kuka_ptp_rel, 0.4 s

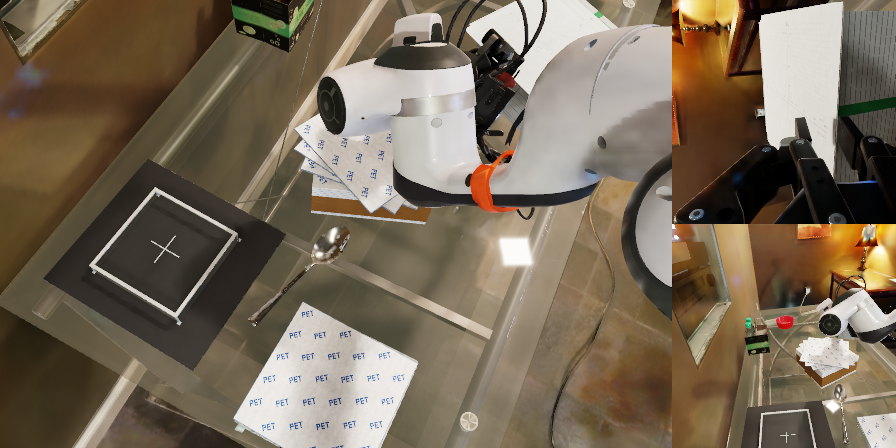R joints -27 47 40 -102 -116 102 44, 743 -109 150, 50 -80 -34, -18 29 -94, 27. Camera 151 201 801, 45 -6 -89, -3 -100 6

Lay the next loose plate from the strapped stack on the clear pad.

PTP_REL {A1 -0.93, A2 0.87, A3 1.31, A4 0.25, A5 -0.59, A6 -0.93, A7 -0.87}
GRIP(11.7)
